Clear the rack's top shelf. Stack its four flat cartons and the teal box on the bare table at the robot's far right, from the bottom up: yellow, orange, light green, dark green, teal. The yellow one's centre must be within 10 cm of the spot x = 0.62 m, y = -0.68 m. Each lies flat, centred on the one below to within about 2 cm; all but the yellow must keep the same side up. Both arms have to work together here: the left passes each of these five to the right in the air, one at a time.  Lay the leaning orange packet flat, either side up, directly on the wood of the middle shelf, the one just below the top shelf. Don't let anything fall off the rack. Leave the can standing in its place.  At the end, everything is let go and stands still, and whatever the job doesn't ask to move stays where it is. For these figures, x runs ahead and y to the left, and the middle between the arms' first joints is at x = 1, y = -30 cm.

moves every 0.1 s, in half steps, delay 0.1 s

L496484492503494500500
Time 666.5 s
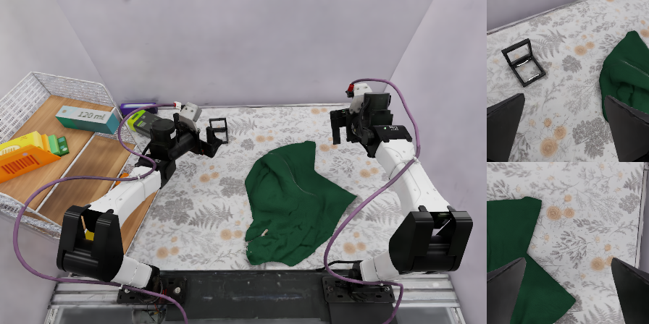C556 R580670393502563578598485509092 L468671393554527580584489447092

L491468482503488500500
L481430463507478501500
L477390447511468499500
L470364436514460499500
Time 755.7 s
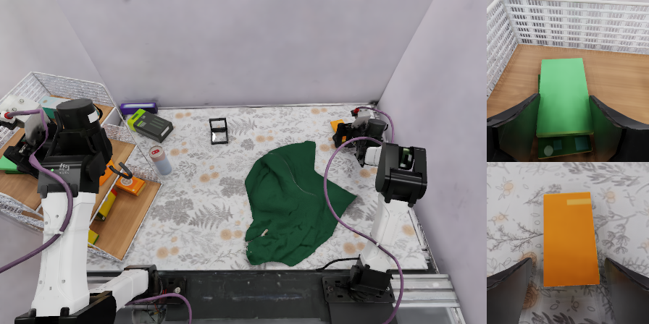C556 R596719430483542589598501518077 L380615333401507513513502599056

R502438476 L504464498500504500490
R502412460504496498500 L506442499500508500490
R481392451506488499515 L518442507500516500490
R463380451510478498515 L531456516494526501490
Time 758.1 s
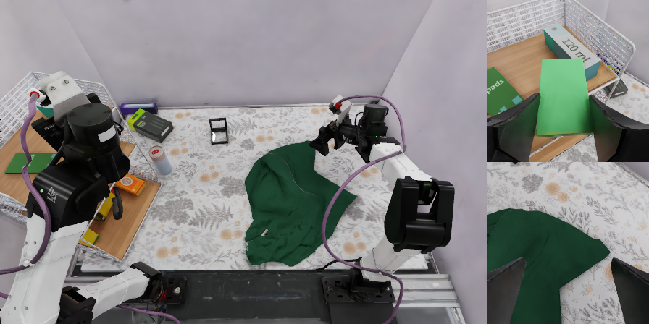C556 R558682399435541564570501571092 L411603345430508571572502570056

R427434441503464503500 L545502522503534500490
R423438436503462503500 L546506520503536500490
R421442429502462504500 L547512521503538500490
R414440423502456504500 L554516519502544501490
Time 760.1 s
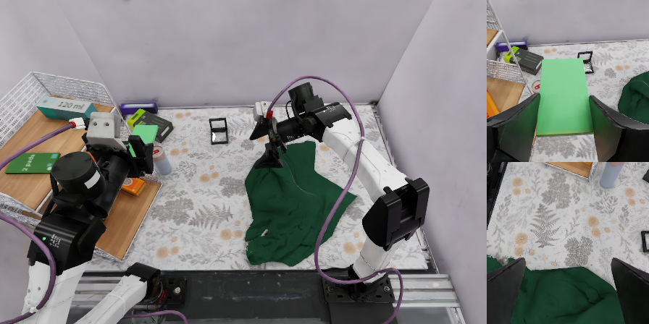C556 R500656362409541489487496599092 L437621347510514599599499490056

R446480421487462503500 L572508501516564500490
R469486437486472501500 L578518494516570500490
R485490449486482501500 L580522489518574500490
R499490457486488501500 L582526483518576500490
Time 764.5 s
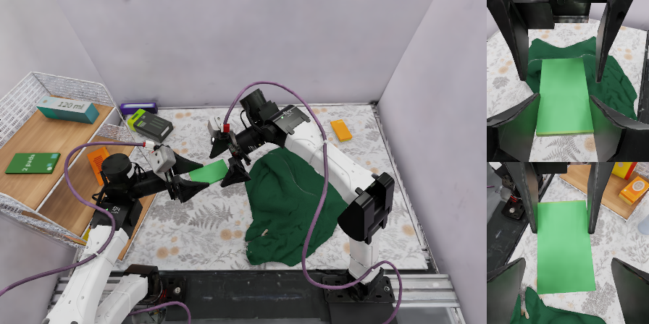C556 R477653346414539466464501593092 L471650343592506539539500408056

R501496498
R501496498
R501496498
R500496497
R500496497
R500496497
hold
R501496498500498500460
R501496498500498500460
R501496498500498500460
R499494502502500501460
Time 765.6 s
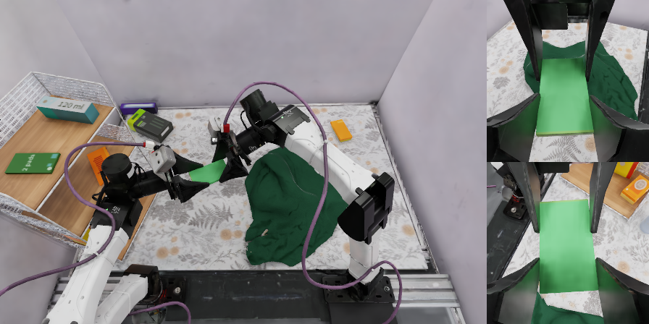C556 R477653345415539466464502593057 L472650343592506539539500408056

R497496500502500501460
R497496503502500501460
R499496502 L497500500499498502523
R499494502 L497500500499498502523
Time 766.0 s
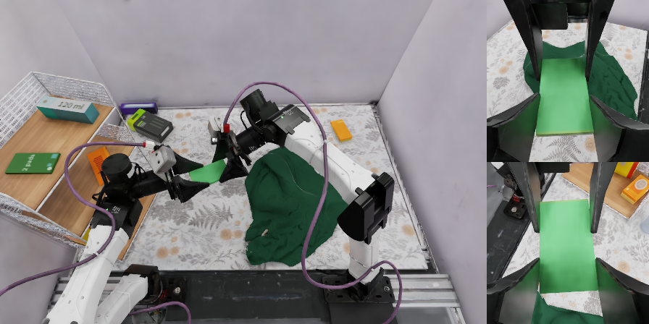C556 R477653345415539466464502593057 L472650343592506539539500408056

R499496502 L497500500499498502522
hold
L499494502
L499494502
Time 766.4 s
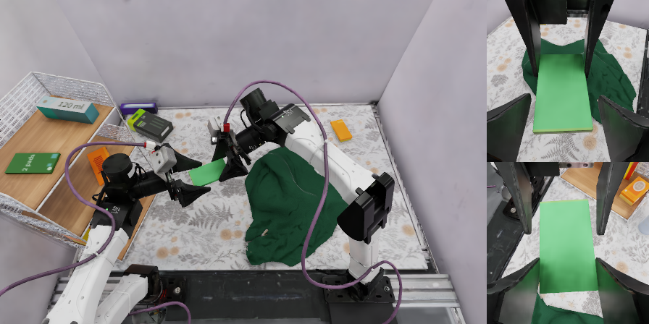C556 R477653346414539466463501593057 L471651343592508539539499408078

L499496502
R512502507500504500490 L491488498501494498500
R525502513500508500490 L481480495501488498500
R550504524500516500490 L465464492498476499506
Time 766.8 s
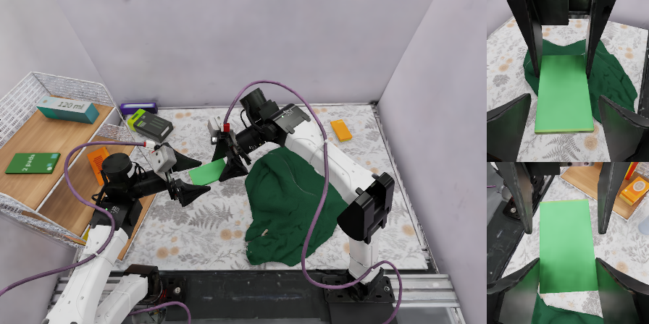C556 R477653346414539466464501593056 L471651343591508540540500408078

R576502534500522500490 L454452490498466499506
R574486530503522503490 L460456492498470499505
R573478535508524506490 L463470500494470498500
R570486535509526505490 L468484510488468495500
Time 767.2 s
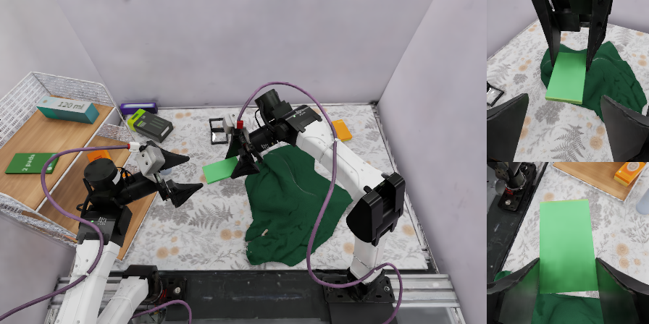C556 R486656351412540473473504596056 L466642341586505551551506414083

R576502543506530502490 L463488519485464496500
R559500536504524501490 L473490514488472495500
R559502542504528501490 L471480513493472496500
R561504543504528501490 L469480516493470496500
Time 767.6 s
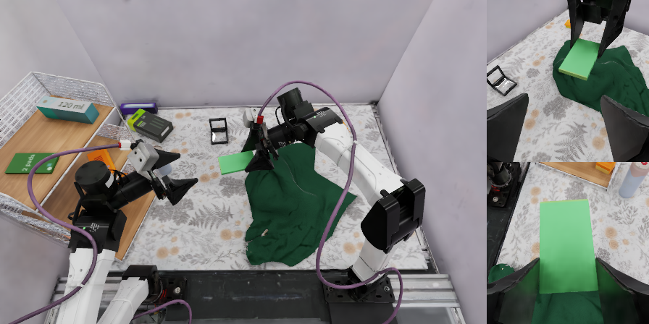C556 R495657356409539483483503599056 L462639342579506562561504421084

R575510550504534498490 L465476517494464495500
R565502547506530499490 L470480514495470496500
R567504548507532498490 L471478513495470496500
R565508544507532498490 L470478514495468496500
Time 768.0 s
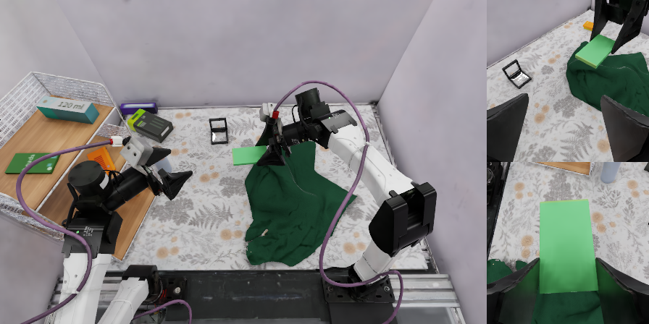C556 R505659363408538496497504600056 L457635345568507573573503432084

R577512551505536497490 L469472516497466495500
R567508545505530497490 L476478514497472495500
R567506548507532498490 L472480515497470495500
R565510547504532498490 L469478516497470495500
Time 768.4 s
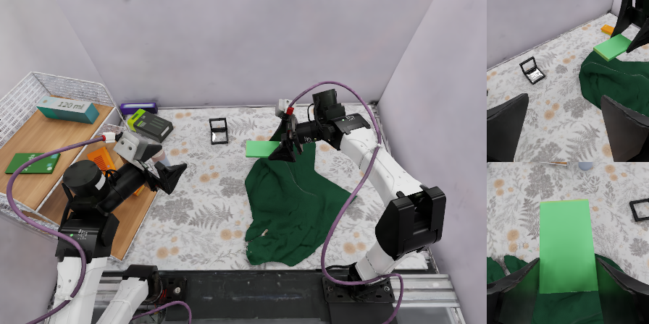C556 R515661370408538509511503599056 L454631346558507581582503442084

R577514551504536498490 L467472517497466495500
R567508545505532497490 L473476517497472495500
R568508546507532498490 L473480517497470495500
R568508546505532497490 L468484520495468493500
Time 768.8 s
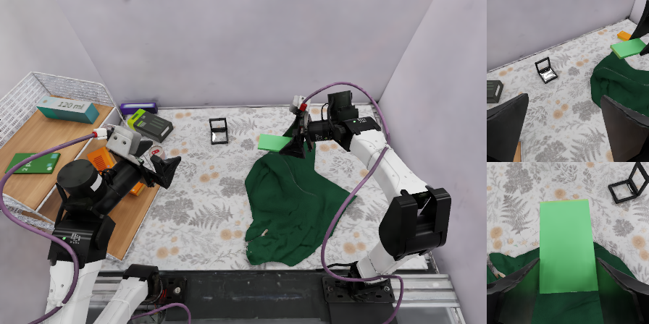C556 R524664377410538521524504597056 L450626347547506588588503453084

R580510554505536497490 L463480519495464493500
R571506546505532497490 L470480517497470495500
R568516546505534497490 L468482513498468496500
R565524547503536497490 L464484509498466496500
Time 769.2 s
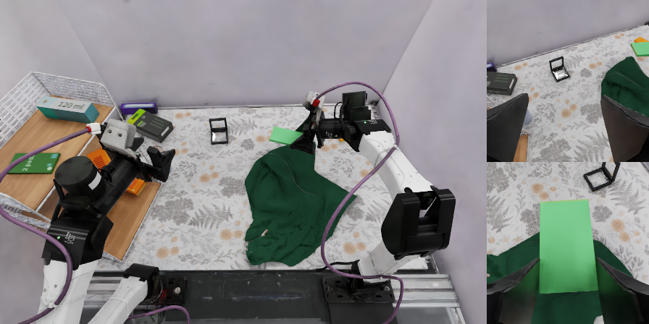C556 R534666383414538533537503593056 L446623349535507594594503465084

R570530553503538497490 L460482508499462494500
R578534560505544497490 L455476507499458494500
R577542564505546497490 L452476507501456493500
R568550559504544495490 L454480508498458493500
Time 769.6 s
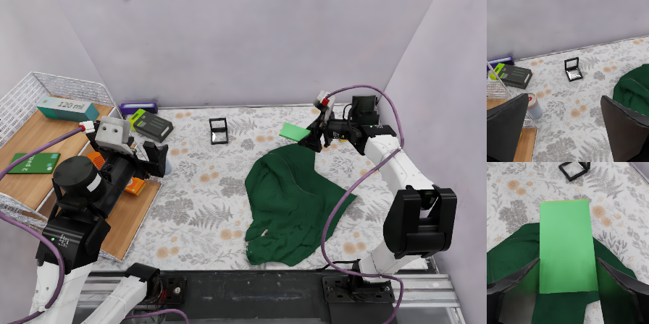C556 R541669389419539544549503587056 L442621348522507597597503477084

R570550563504546495490 L450482507498456493500
R572552570505548497490 L449480505499454494500
R571558567503548497490 L453480503499456494500
R576562568503550497490 L453480503501456493500
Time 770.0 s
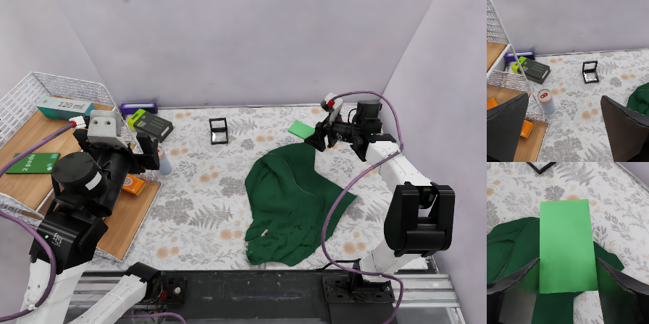C556 R550677396429539559565502576056 L436617348503507600600503497084

R579560568503550497490 L449480502501454493500
R575552566504548498490 L452482501502456494500
R580554567504550498490 L453480500502456494500
R581554565505552497490 L453480500502456494500
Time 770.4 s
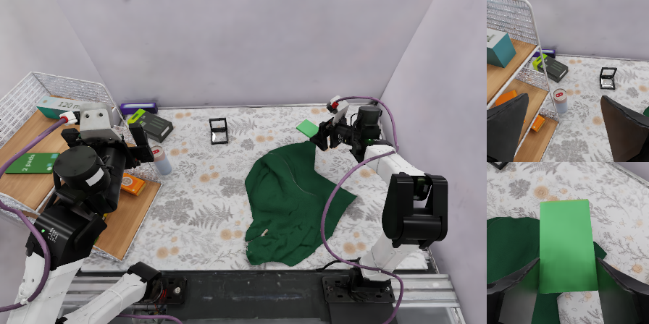C556 R559686404442540570578503563056 L430613348484507599599503516084

R578552563505550497490 L454480498502458494500
R581552562505550497490 L456480497502456494500
R584552562505552497490 L456482497501456496500
R582546558505550497490 L459482497501458496500
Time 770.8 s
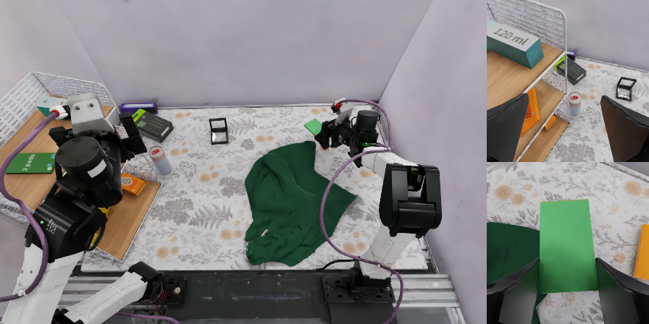C556 R567695412456541580588502548056 L424609348466506594594502534084

R577540554507548498490 L454482496501454496500
R573528550507544498490 L448482493501450496500
R558508540510534498490 L438486484501446496500
R547492531511526496490 L430494478503442497500
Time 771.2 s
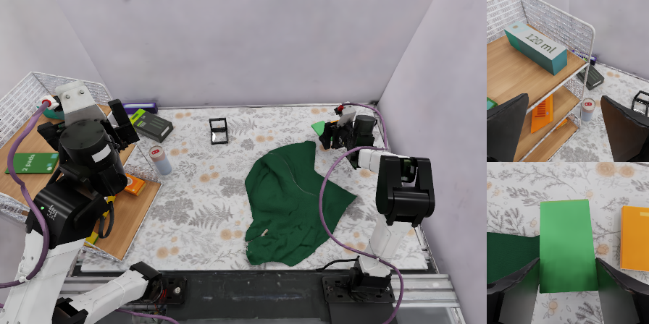C556 R574704417469544585594503533056 L418605347448506585585502552084

R535478527513518497490 L419508466503440497500
R529474524513514497490 L414516459503438497500
R527476520511514496490 L412516455503440497500
R526478519511512496490 L414518457503440497500
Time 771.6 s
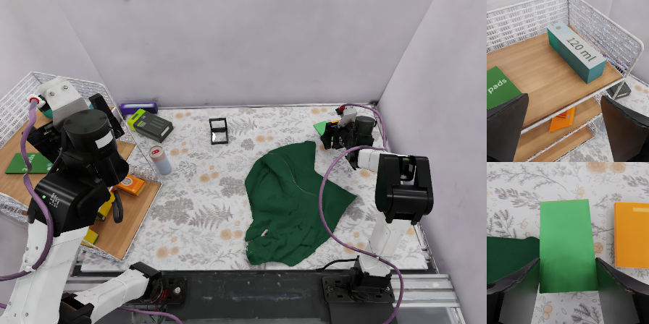C556 R576705418473543586596503529056 L407605343427507568568502573084

R524480518510510498490 L420518459504442498500
R515484513507508498490 L427518463503446500500
R509490508 L446516471503460500500
L455516476503466500500
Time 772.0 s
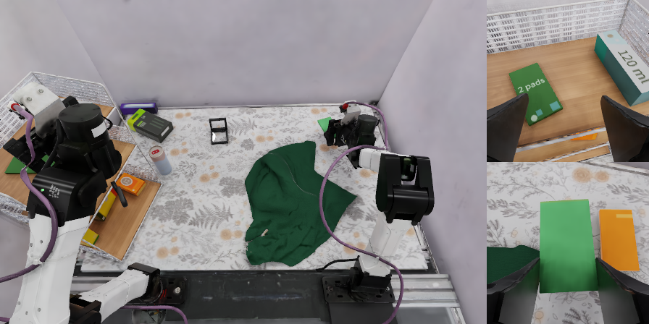C556 R579702420478540589597500524056 L395606337412507546546501589084

R496504499 L461516481503470500500
R494504498 L463516482501472498500
R494504498 L467516486500474500500
R494504498 L474516491500480500500
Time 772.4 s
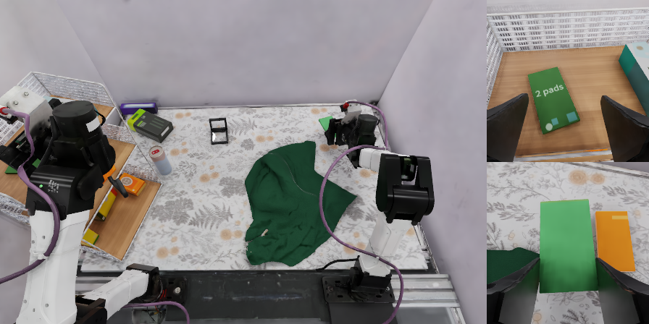C556 R580702420479539590597500523056 L389607334406507534534500594084

R494504498 L481510492500484500500
R497504497 L482510490502486501500
R497504497 L484510492502484501500
R500504497 L479508488503482500500
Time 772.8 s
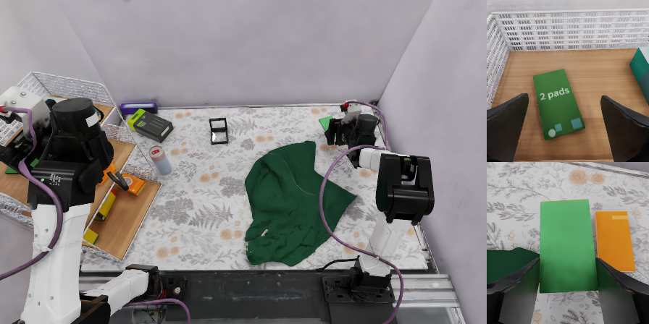C556 R580702420479539590597500523056 L387608333404507528529502596084

R497504497 L480512493500482500500
R500504497 L485510493503486500500
R500504497 L491508495502490501500
R500504497 L495506496502494501500
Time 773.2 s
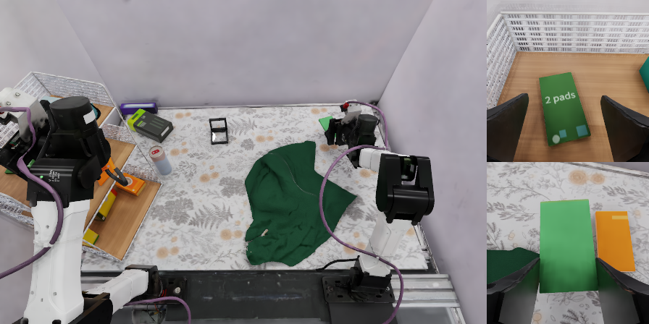C556 R580702420479539590597500523056 L385608332403507523523501597084

R500504497 L495506496502494501500
R500504497 L495506496502494501500
R500504497 L495506496502494501500
R500504497 L497508497
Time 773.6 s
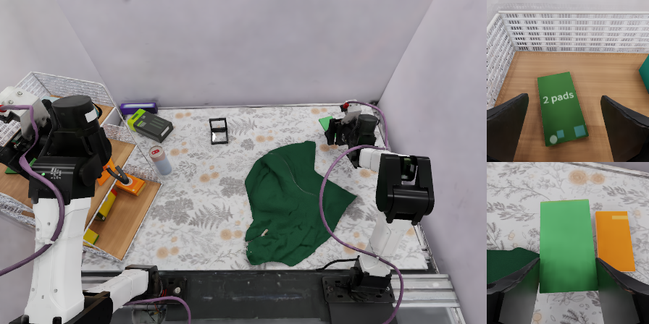C556 R580702420479539590597500523056 L385609333403507522522502597084

R500504497 L496508499
R501504498 L497504500
R500504497
hold
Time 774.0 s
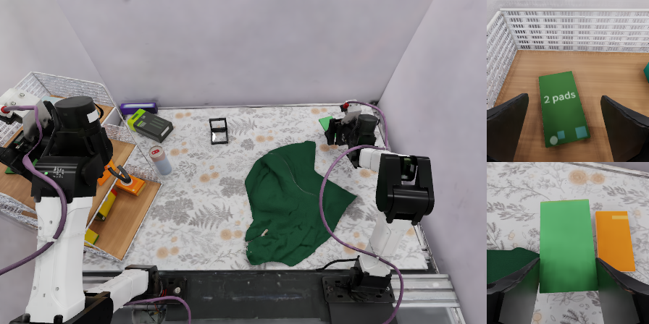C556 R580702420479539590597500523056 L384610333402507520520503598084

hold
hold
hold
hold
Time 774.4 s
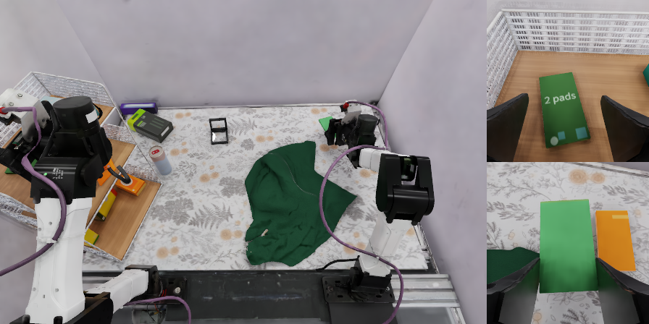C556 R580702420479539589597500523056 L384610332402507520520502598084

hold
R519510511 L499510502
R538518524500504500490 L496518499498498499500
R556526539 L496528499
R570520551503506500490 L496532499
R567506551506504499490 L499532502
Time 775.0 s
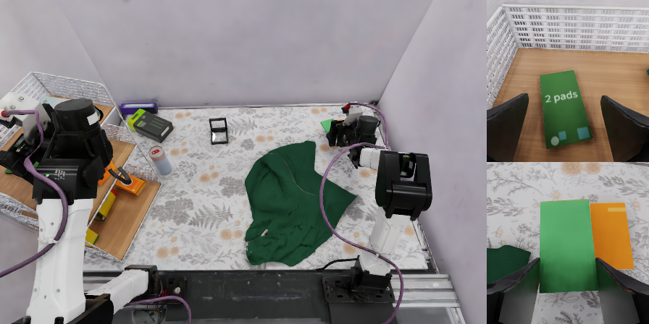C556 R584708423481542589598501520056 L383612332402507519519502598084

R554500545507502498490 L499526502
R539498538507500498490 L500516503
R530502533507498498490 L499514504
R524500528506498499490 L501512506
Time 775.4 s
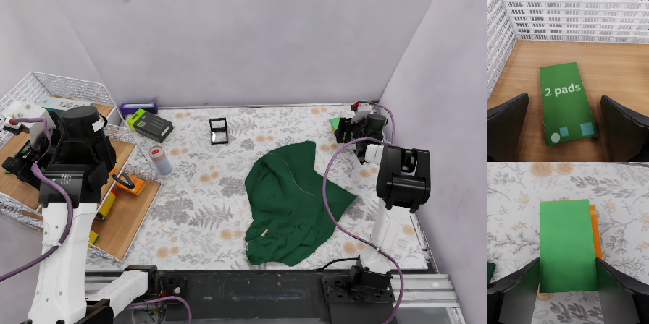C556 R593711428485542590599501516056 L383616331402507518518503598084

R516500521507496498490 L501510506
R512496517507496498490 L501506506
R506496515508496496490 L500504503
R503494515510496498490 L500504503
